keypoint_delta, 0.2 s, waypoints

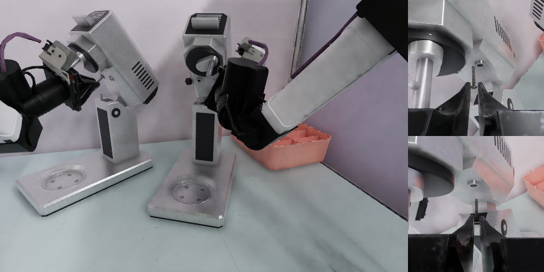R 36 147 637, -3 -15 99, 91 41 9, 7. L -272 127 641, 52 -33 79, 82 44 -35, 7. Camera 399, 1 38 92, 100 -2 0

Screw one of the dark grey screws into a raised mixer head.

R499497505501505501490499500 L509509506493505505503513501
